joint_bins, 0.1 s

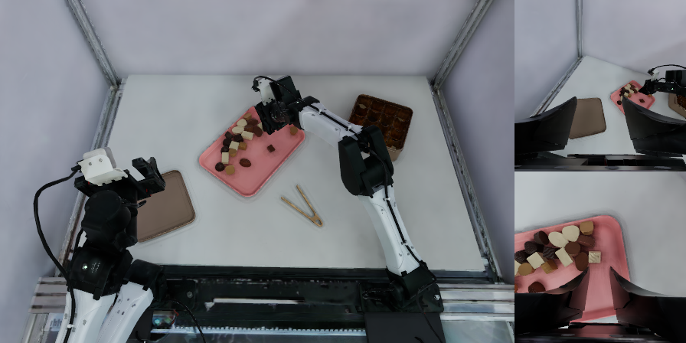R joints 30 145 121 -23 -6 -8, 537 18 40, 54 43 -72, 65 -76 3, 35. L joints -15 17 36 -24 -27 -13, 213 324 296, 97 22 -7, 23 -95 21, 90. Camera -178 35 946, 51 2 -86, 2 -100 -1

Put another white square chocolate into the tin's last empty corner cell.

128 128 128 128 128 128 103 128 128 128 128 128 128 255
